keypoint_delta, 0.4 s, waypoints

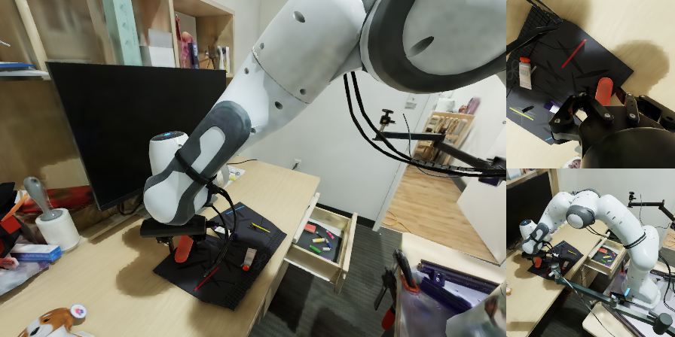R -173 485 419, 0 100 1, -99 0 -15, 64. Camera 526, 3 45 89, 100 -6 0

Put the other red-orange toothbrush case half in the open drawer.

R495521505459501498538501505
